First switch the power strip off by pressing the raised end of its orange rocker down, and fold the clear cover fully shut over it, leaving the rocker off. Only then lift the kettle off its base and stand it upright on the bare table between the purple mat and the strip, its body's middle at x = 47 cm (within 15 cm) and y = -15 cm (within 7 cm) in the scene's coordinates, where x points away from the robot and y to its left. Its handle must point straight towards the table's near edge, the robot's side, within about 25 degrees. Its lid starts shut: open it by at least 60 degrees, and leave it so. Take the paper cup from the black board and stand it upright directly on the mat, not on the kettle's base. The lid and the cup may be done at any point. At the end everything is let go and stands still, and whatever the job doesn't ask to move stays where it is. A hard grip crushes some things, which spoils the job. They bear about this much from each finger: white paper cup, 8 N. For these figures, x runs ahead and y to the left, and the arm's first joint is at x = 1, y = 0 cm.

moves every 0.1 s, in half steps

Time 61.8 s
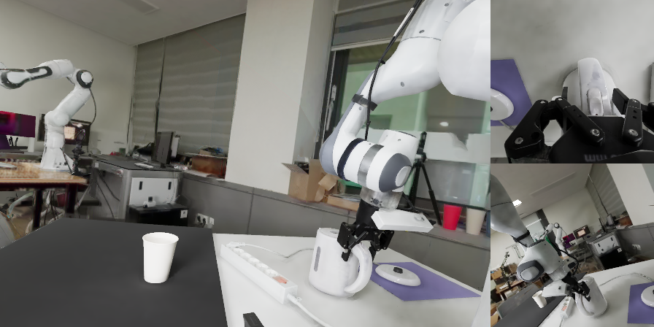C502 R583562433495596526402501479071e592405369

R506406469
R506390460
R506382455
R500400470498516499483
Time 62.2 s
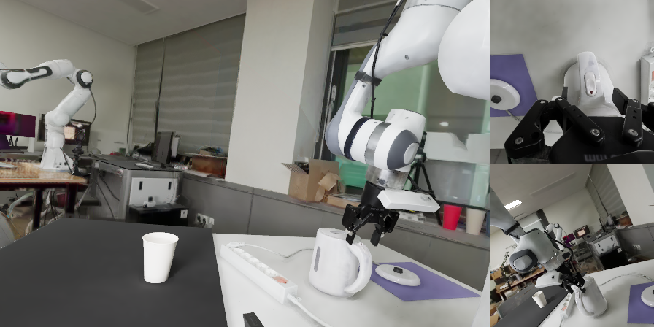C502 R584549431495596526402501479069e584395358

R495420484496530503483
R487452500494542506486
R484480509493546508500
R489498517492550507500
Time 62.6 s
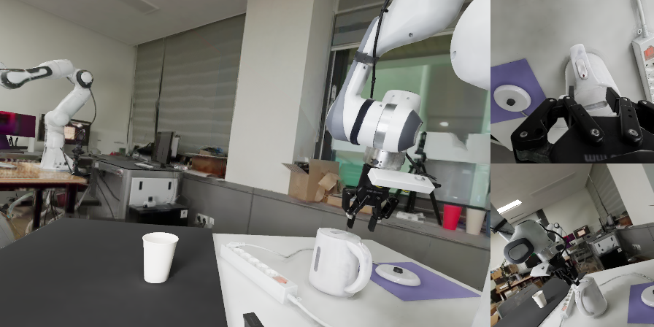C502 R582540433497597525400497500054e576390349

R494508524492550507500
R493510533492552507500
R495514538492552507500
R496518541492552507500
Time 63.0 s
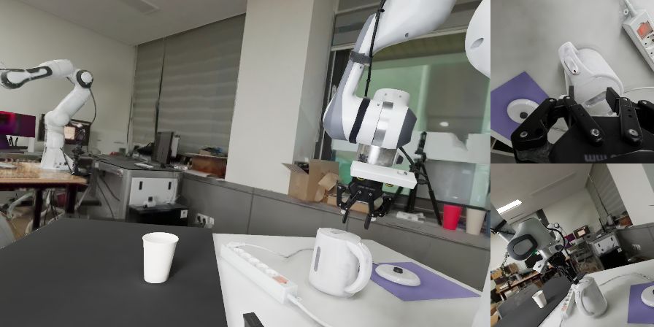C502 R580539436498598522404492527054e572391350

R498520542492550507500
R498520542490550506500
R498520542490550506500
R498520542491552504500
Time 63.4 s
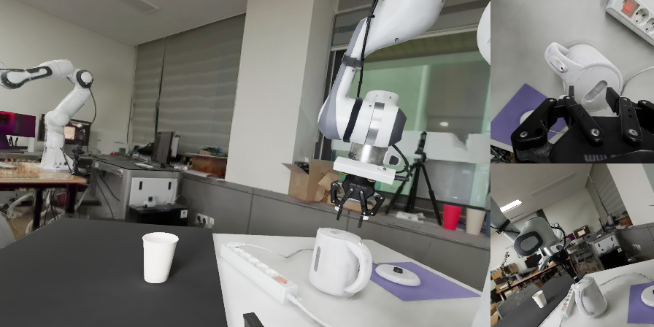C502 R577539441498598519415488552054e569392353

R497522544491552504500
R499522543491550504500
R499522543491550504500
R500522546491550504500
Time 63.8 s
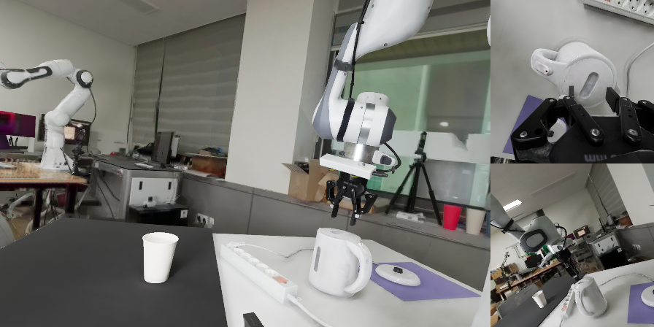C502 R575539447497599515432487573054e566395356

R499522543491550504500
R501522535492536502500
R502524530494532503500
R502524526495528502500
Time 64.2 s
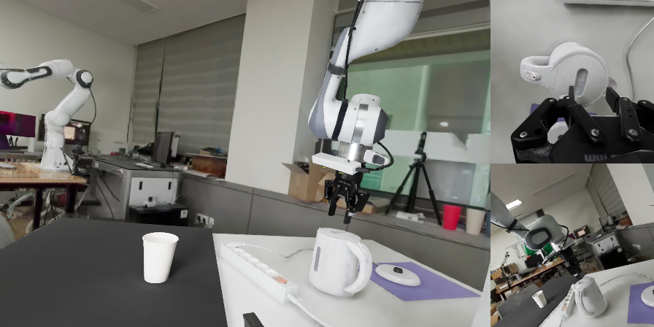C502 R574540451497599513448487585054e563397359

R503522524495528502500
R503522524495526502500
R501520523495526502500
R502522522495524502500
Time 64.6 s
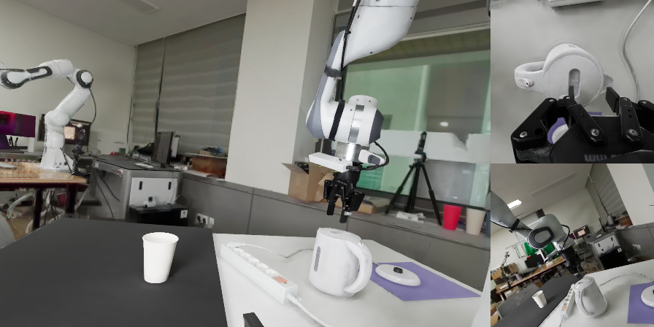C502 R573540454496599512460488591054e562399360

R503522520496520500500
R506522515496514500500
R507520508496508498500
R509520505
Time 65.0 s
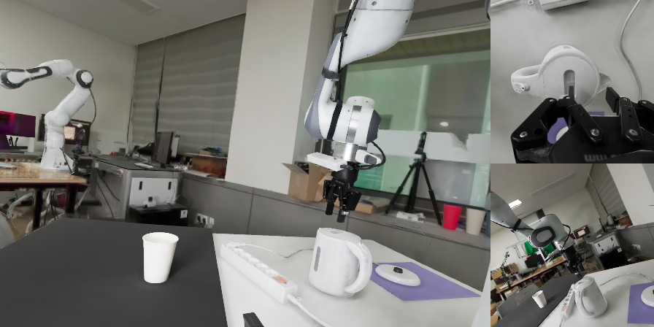C502 R572540456496599511466489593054e561400362

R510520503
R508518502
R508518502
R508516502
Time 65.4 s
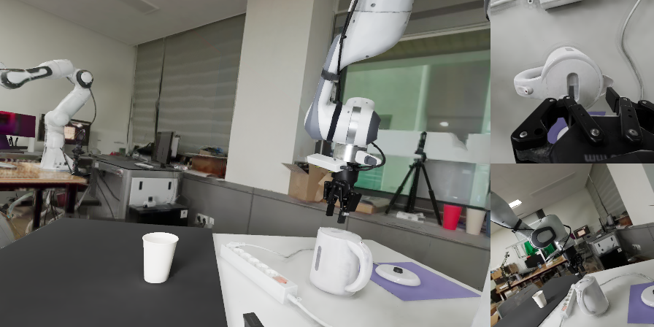C502 R573541456497599510467489594054e560400362

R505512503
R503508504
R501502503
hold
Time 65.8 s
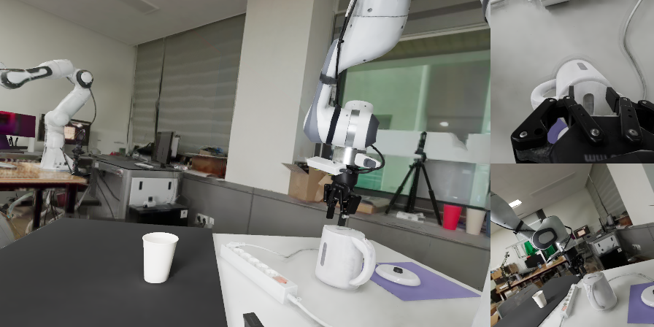C502 R573543456497600510467490594054e559402364

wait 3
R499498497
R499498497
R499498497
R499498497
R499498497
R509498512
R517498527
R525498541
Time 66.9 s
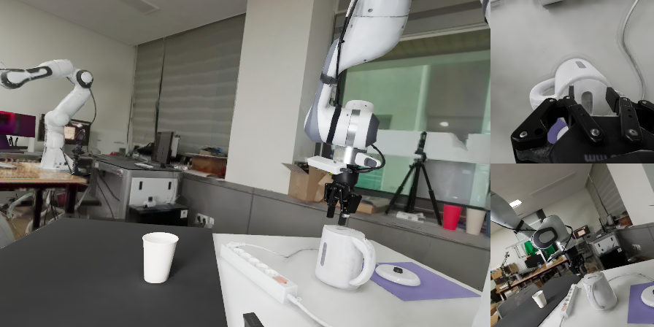C502 R574542458497599510468490594054e560402364

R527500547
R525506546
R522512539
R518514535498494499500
